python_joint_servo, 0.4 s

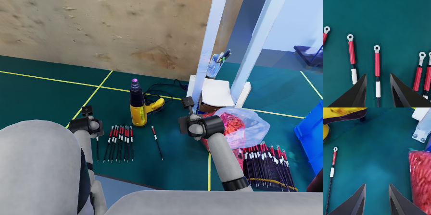R joints 15 5 -21 -123 -6 65 0, 523 -47 132, 65 20 -73, 29 -96 0, 30. L joints 5 10 19 -95 7 56 -4, 534 380 47, 55 17 -82, 29 -96 0, 31. Torso joints 720. Base. Camera 66 60 690, 70 -1 -71, 1 -100 2
right.servo_j([0.262, 0.080, -0.363, -2.145, -0.097, 1.140, 0.001])
right.gripper.move(0.030)
left.servo_j([0.086, 0.172, 0.340, -1.665, 0.125, 0.976, -0.066])
left.gripper.move(0.031)
torso.move(0.720)
base.move(0.000, 0.000, 0.000)

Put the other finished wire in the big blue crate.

right.servo_j([0.225, 0.034, -0.435, -1.993, -0.123, 1.072, 0.001])
right.gripper.move(0.031)
left.servo_j([0.109, 0.172, 0.340, -1.688, 0.126, 0.976, -0.064])
left.gripper.move(0.032)
